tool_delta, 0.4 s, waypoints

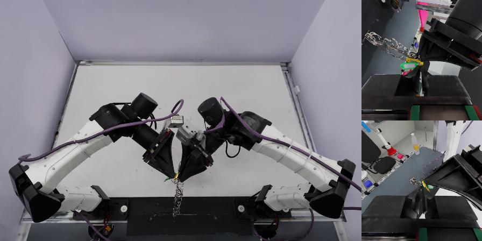R 3 628 203, -73 22 -64, -62 16 76, 2. L -24 620 212, 78 36 -51, 35 -93 -11, 2. Camera 946, 0 86 52, 100 0 0

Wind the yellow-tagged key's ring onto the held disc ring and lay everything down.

R506496500503503498498 L500496500502500499498
